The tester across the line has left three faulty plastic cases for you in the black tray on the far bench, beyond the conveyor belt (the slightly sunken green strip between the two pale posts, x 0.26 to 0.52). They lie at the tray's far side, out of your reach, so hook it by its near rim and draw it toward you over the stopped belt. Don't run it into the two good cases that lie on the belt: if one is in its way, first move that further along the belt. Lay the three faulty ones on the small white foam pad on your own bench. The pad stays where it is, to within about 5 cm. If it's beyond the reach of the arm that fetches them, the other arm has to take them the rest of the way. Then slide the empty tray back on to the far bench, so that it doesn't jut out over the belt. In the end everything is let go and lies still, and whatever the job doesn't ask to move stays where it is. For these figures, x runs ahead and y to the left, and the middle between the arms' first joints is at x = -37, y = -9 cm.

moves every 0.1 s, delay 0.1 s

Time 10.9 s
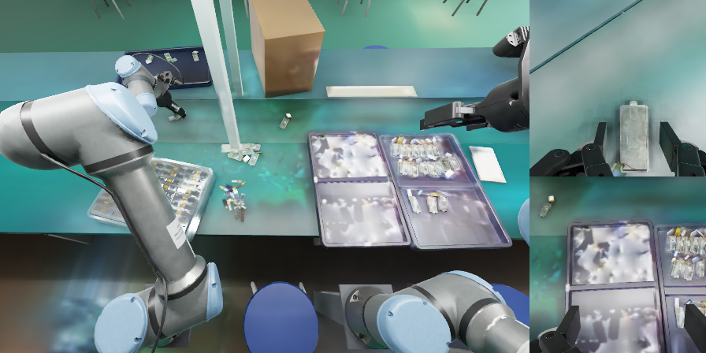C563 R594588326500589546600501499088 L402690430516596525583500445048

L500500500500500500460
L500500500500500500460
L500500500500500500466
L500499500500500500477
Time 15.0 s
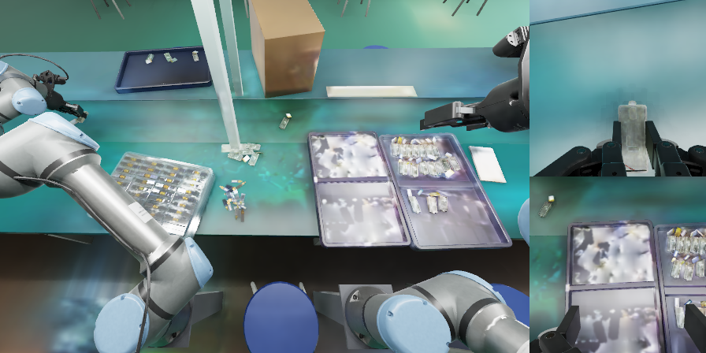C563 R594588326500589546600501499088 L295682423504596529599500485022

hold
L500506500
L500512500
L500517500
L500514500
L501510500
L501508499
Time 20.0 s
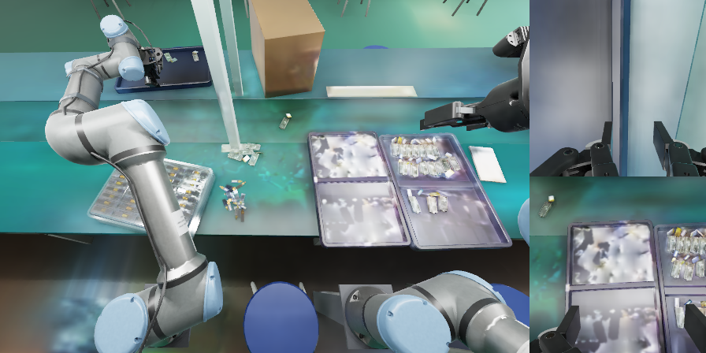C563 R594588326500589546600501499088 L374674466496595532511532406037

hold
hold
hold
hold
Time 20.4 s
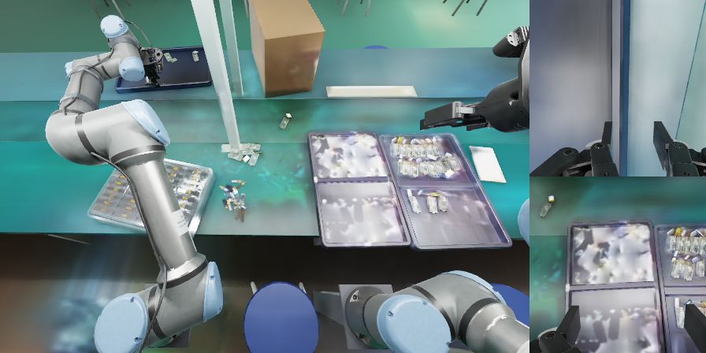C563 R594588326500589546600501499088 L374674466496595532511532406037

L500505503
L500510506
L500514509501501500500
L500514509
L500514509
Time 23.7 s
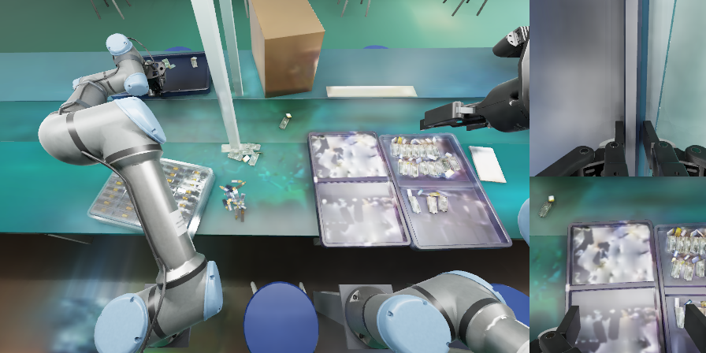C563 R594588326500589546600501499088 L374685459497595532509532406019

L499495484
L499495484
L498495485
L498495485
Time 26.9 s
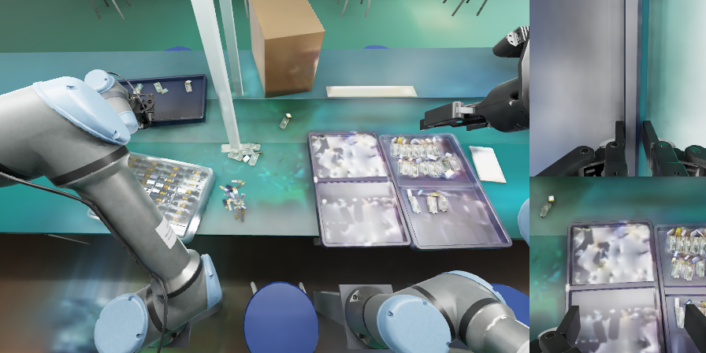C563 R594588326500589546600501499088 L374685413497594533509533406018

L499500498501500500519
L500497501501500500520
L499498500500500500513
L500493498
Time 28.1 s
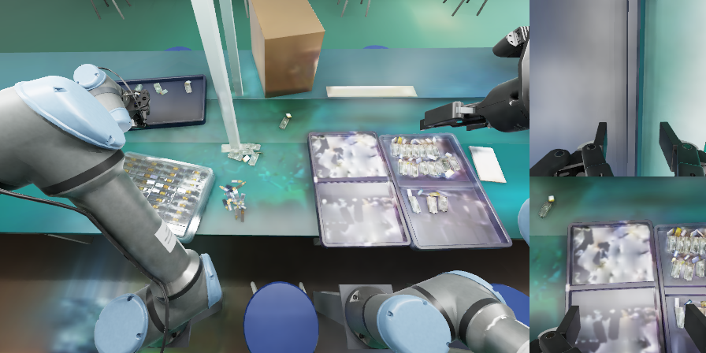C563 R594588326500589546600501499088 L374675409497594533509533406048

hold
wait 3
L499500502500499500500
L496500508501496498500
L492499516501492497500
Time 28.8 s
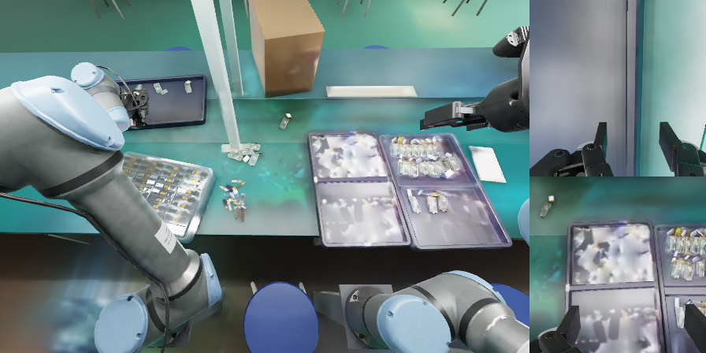C563 R594588326500589546600501499088 L373674411497594534512534407048

L487499525502488494500
L483499532502484493500
L480499538503481491500
L478500542503478490500
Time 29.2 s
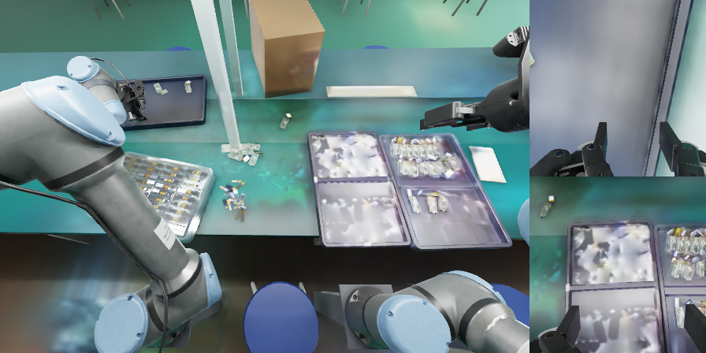C563 R594588326500589546600501499088 L367673422499593536534534412048

L476500545503476488500
L475501546503474487500
L475501546503474487500
L475502545503473486500
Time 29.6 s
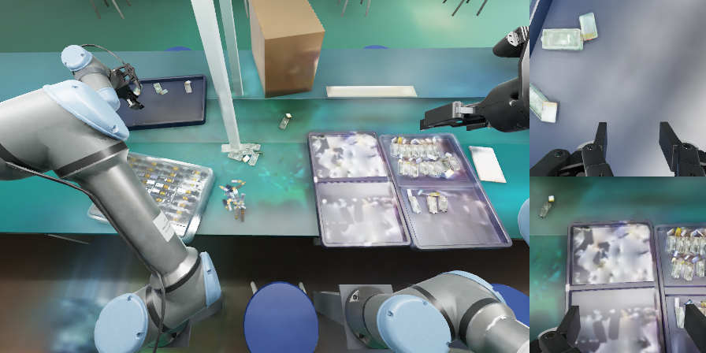C563 R594588326500589546600501499088 L359673437501592539561531427048

L476503544503473486500
L476504541502473485500
L478503537502474486500
L480504533502476486500
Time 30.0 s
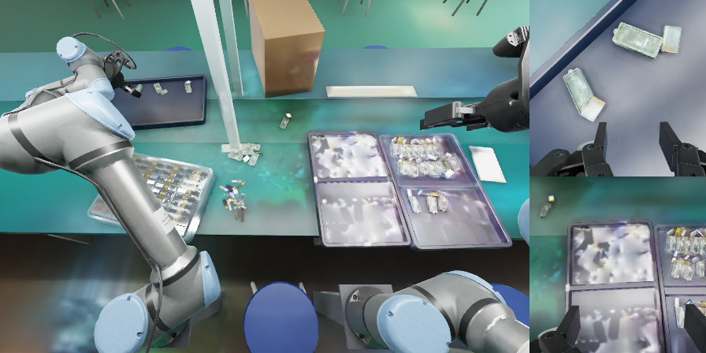C563 R594588326500589546600501499088 L350673452503590543586520453048

L483505529502478487500
L485505526501480488500
L488505521501482489500
L490504516501485491500
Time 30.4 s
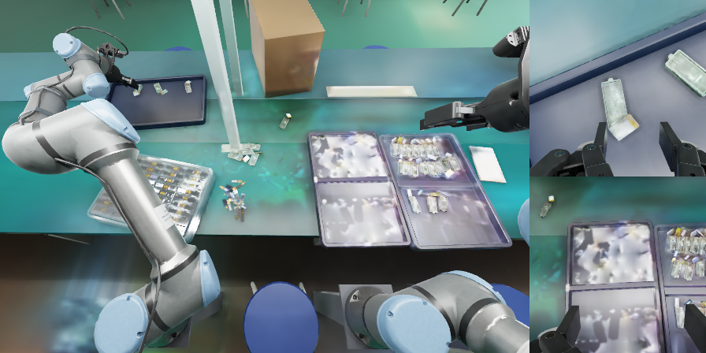C563 R594588326500589546600501499088 L344674462505588547598505479048

L493505511501489493500
L495503507500494496500
L498503503500498498500
L499502501
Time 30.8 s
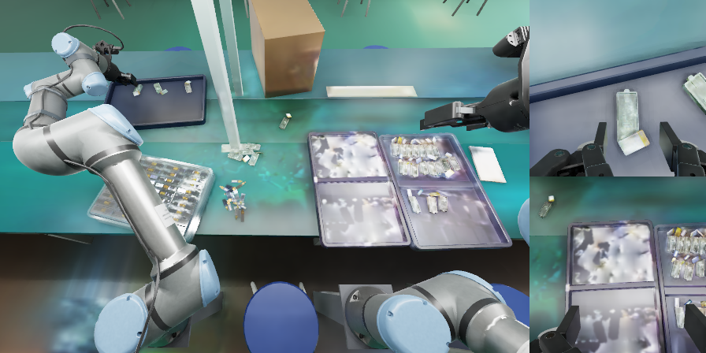C563 R594588326500589546600501499088 L343674464506588547599500487048

L500503500
L500503501
L500503500
L500503500
hold
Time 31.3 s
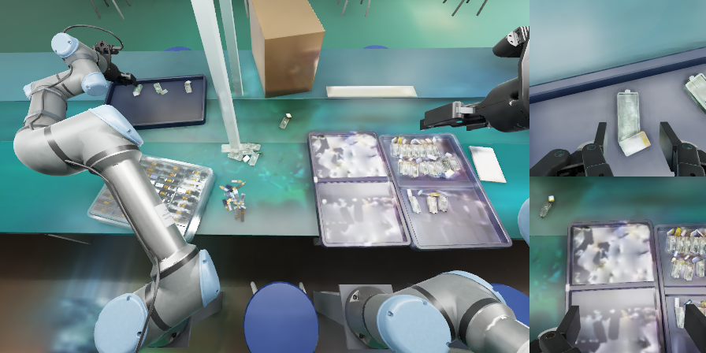C563 R594588326500589546600501499088 L343675464506588547599500487048

hold
hold
L500505504
L500510507
L501514510501499500500
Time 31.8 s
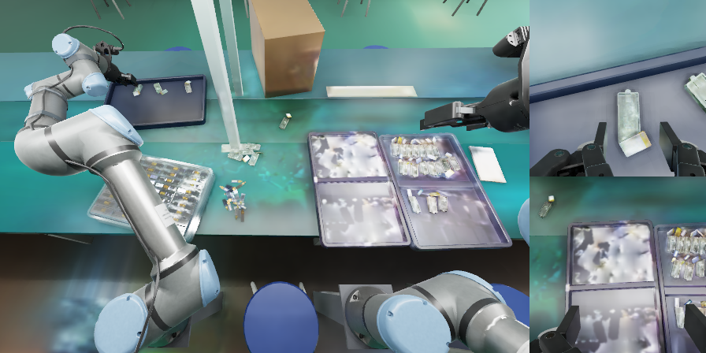C563 R594588326500589546600501499088 L343676466506588548599500487048

L501515509
L501514509
L500514509501500500500
L501513508
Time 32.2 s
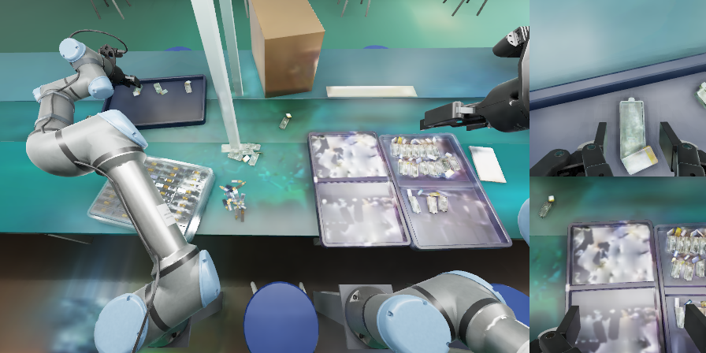C563 R594588326500589546600501499088 L343681469506587549599500488048

L501510506
L501508505
L502507503
L501505503
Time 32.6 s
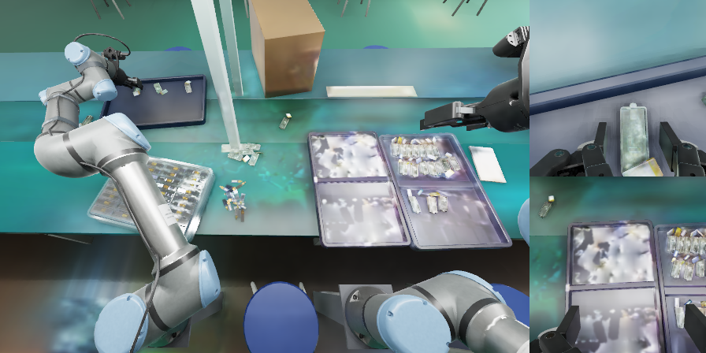C563 R594588326500589546600501499088 L343684471506587549599500487048

L501503501
L500502501
L500501500500499500460
L501501500500499500460
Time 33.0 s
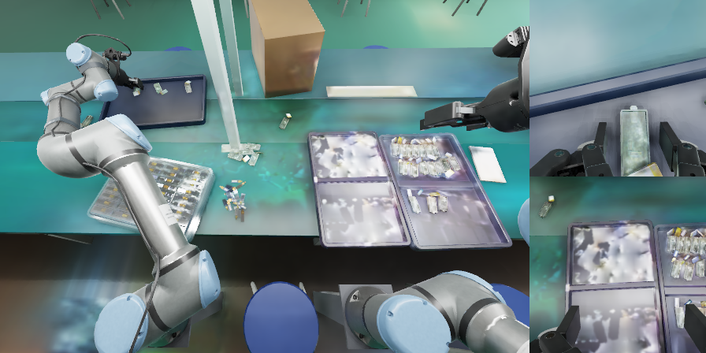C563 R594588326500589546600501499088 L343685471506587549599500488047

L501501500500500500460
L501497500500500500467
L501497500500500500477
L500499500500500500477
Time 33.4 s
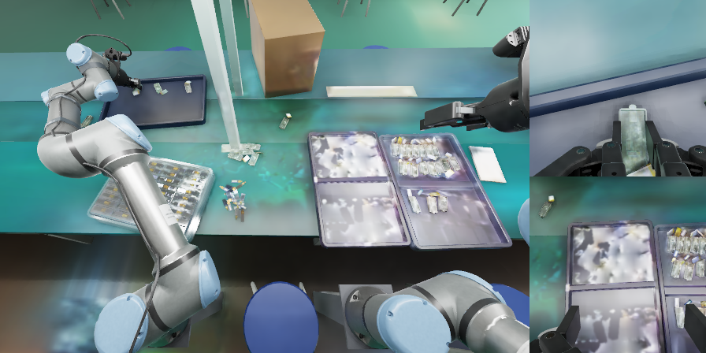C563 R594588326500589546600501499088 L343685471506587549599500488023

L500492498500500500477
L499487496
L500485493
L499485493
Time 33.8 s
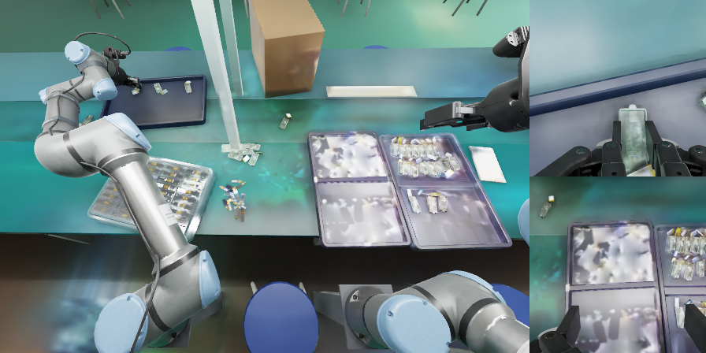C563 R594588326500589546600501499088 L343682470506587549599500488023

L500485492
L499485493
L499484493
L499486494
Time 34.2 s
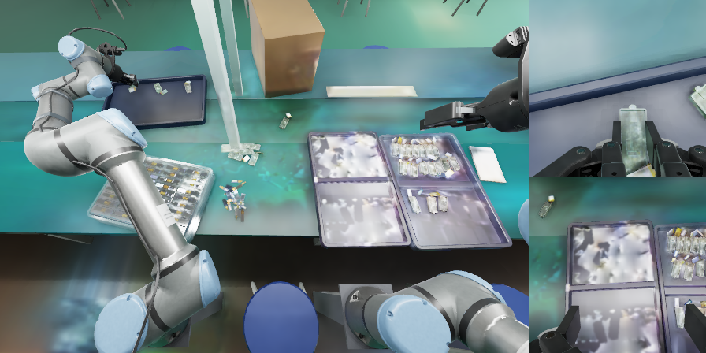C563 R594588326500589546600501499088 L343676467506587549599500488023

L499492495
L499497498
hold
hold
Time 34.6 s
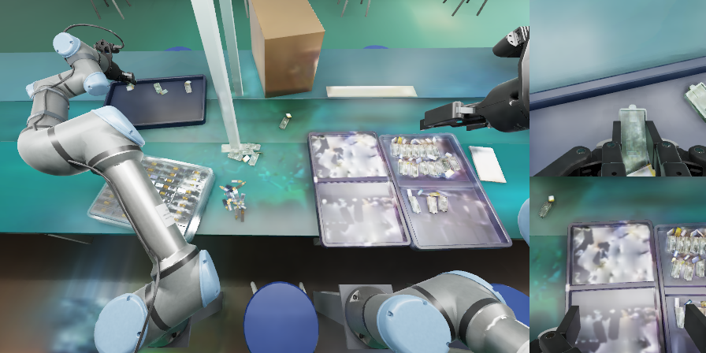C563 R594588326500589546600501499088 L343674467506587549599500488023

hold
L501499499
L506496498
L514491496
L523485493500501500490
L531481489
L538478485
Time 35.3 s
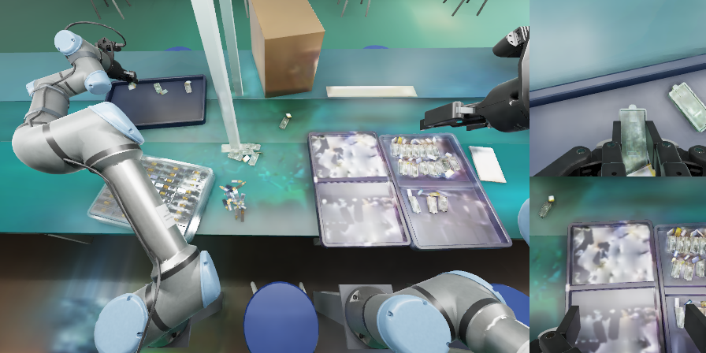C563 R594588326500589546600501499088 L350670464507587549599500487023

L545475481500501500490
L550474475500502500490
L556473468
L561474461500502500490
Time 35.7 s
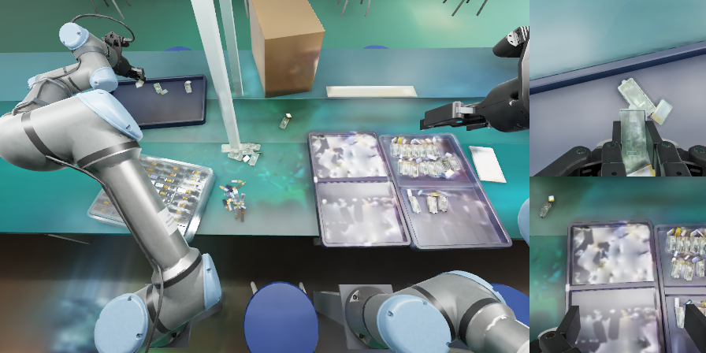C563 R594588326500589546600501499088 L367661456508587549599500485023

L565475454
L567477446500502500490
L569480439500502501490
L569483432500503501490
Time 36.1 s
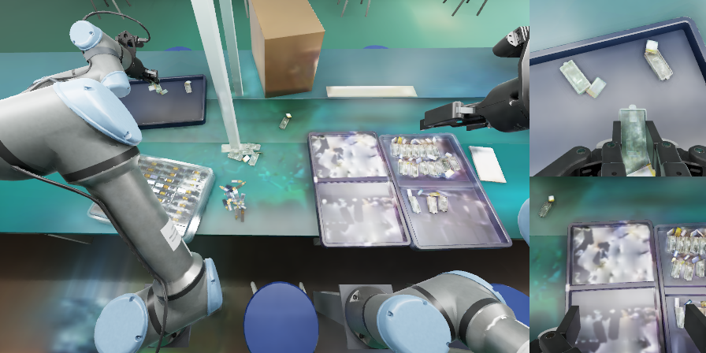C563 R594588326500589546600501499088 L395651434509587548598500482023

L569487426
L568492421500502500490
L565497418
L561501415500502500490
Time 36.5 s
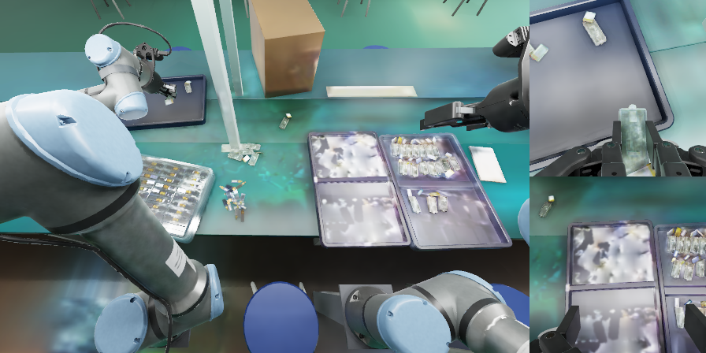C563 R594588326500589546600501499088 L417649410510587548598500480023

L557505414500502500490
L552509415
L547512418500502500490
L541514422
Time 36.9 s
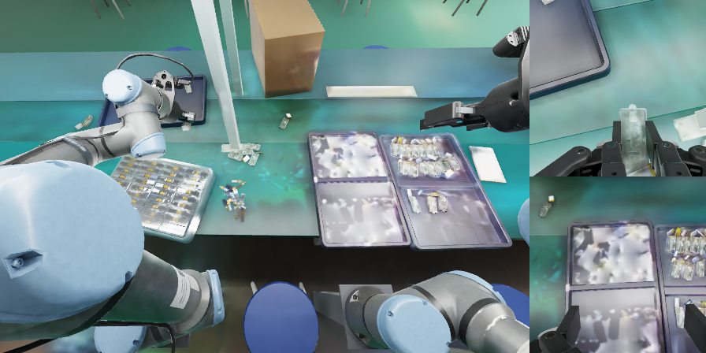C563 R594588326500589546600501499088 L438652376511587548597500478023

L536516428500502500490
L530516436
L524516445
L519513455500501500490
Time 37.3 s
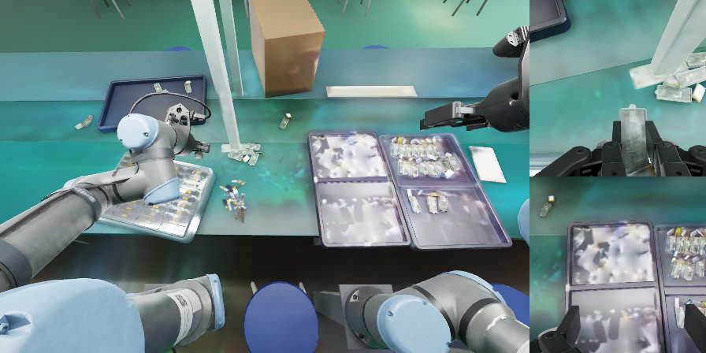C563 R594588326500589546600501499088 L448657355512587548597500476023

L513511467
L508506480
L504504491
L501501497
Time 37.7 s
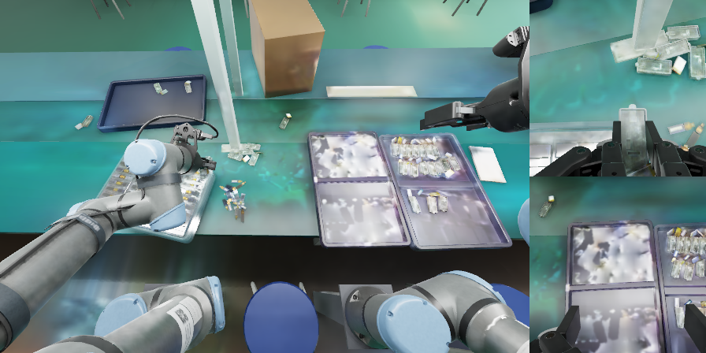C563 R594588326500589546600501499088 L452659346512587548597500475023

hold
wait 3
L504502502
L516503507
L534505514499501500490
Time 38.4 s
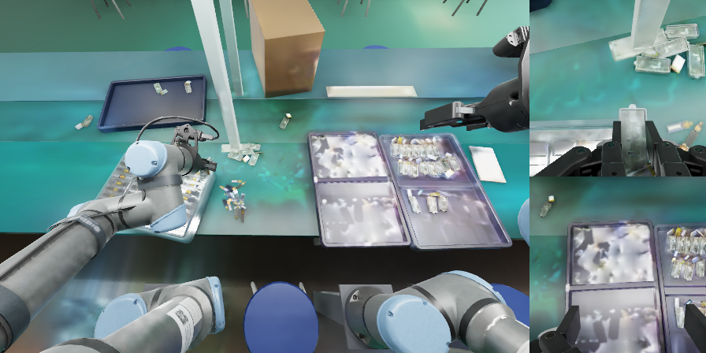C563 R594588326500589546600501499088 L453660347512587548597500475023

L553508520498502500490
L571513522498502500490
L586518519499502501490
L597523512500502501490
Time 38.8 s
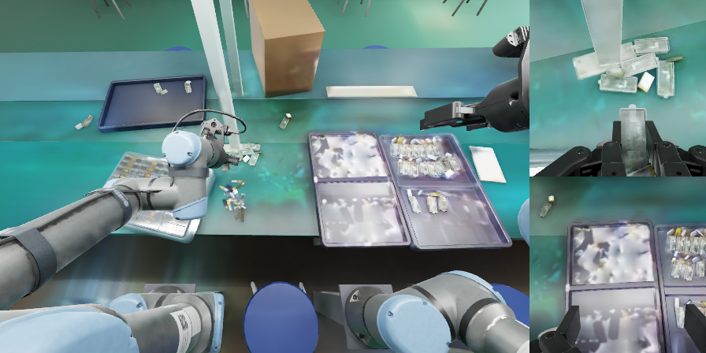C563 R594588326500589546600501499088 L476664354513588546596500473023

L603526504501502500490
L601527496502502499490
L591526489
L573522486502502499490
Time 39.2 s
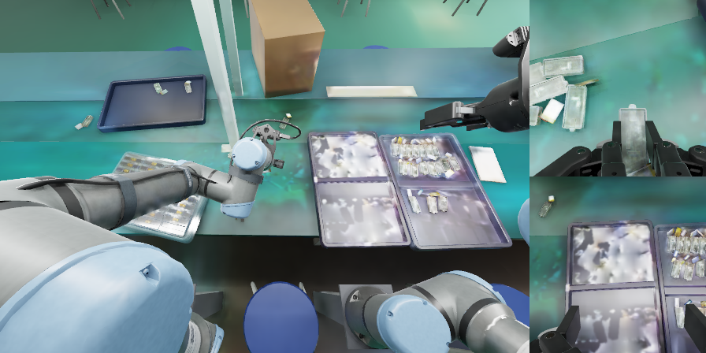C563 R594588326500589546600501499088 L512674354514587547596500471023

L547515489
L521507495
L506501499
L501499501
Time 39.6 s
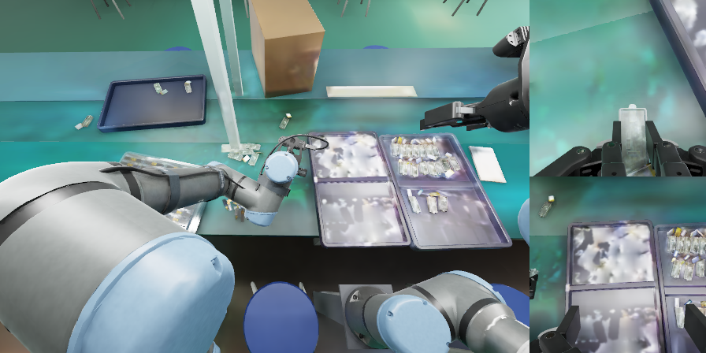C563 R594588326500589546600501499088 L524678351515587547595500470023

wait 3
L500506500
L500512500
L500517500
L500518499
L500518499
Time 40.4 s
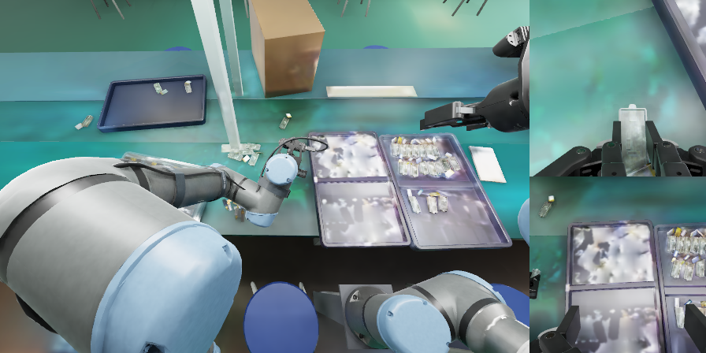C563 R594588326500589546600501499088 L524682351515587548595500470023

L500513499
L499510499
L499508499
L499508499
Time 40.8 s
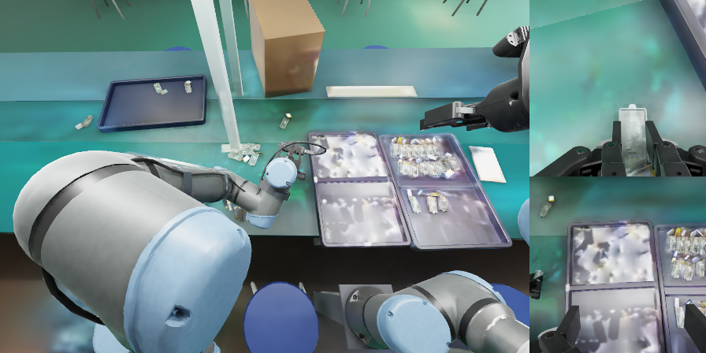C563 R594588326500589546600501499088 L524686351515587548595500470023

L500507499
L500504499500500500515
L500503499500500500515
L500501499500500500515
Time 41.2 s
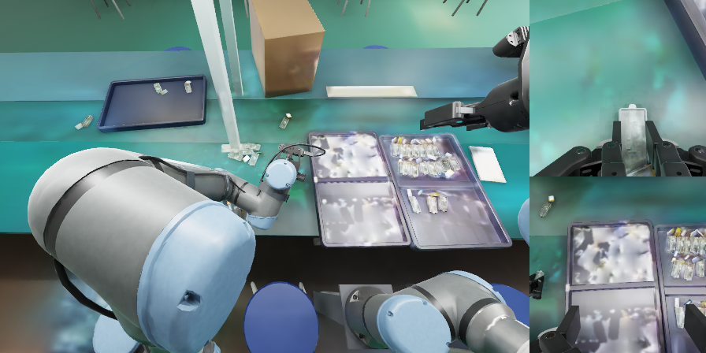C563 R594588326500589546600501499088 L524687351515587548595500470027

L500501499499500501511
hold
hold
hold
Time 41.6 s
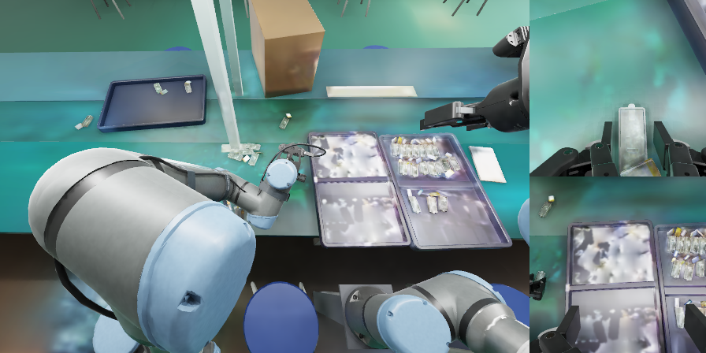C563 R594588326500589546600501499088 L524688351515587547595500470038

hold
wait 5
L500494500
L500488500
L500484501
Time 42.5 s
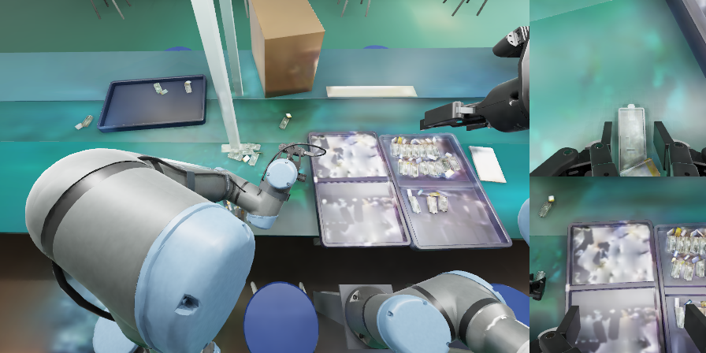C563 R594588326500589546600501499088 L524686351515587547595500470038

L500484501501500499512
L500483501501500499512
L500483500500500500512
L499485500
